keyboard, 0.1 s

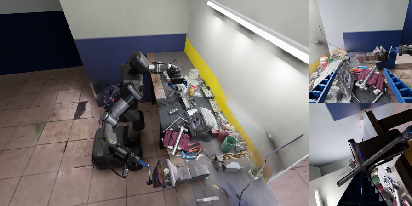R -27 911 384, 89 20 -40, -5 93 35, 0. L 202 748 942, 17 0 -99, -99 1 -17, 100. Camera 1060, 0 70 72, 100 0 0

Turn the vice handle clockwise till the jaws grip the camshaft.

R> d1 r1 s4
